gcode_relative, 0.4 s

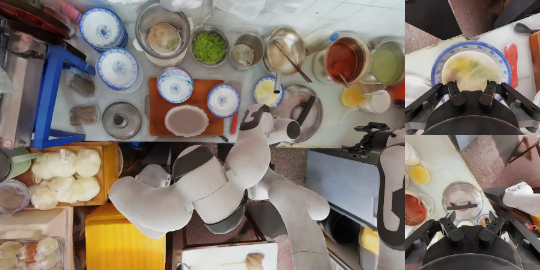R 255 -508 350, -1 0 -100, -82 57 1, 85. L 283 -246 32, 0 1 -100, 34 94 1, 63. Camera 318 185 969, -9 -14 -99, 2 -99 14

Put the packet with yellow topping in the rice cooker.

T2 G91 G1 X25.0 Y29.1 Z52.8 A0.0 B-0.4 C0.7 S23.2
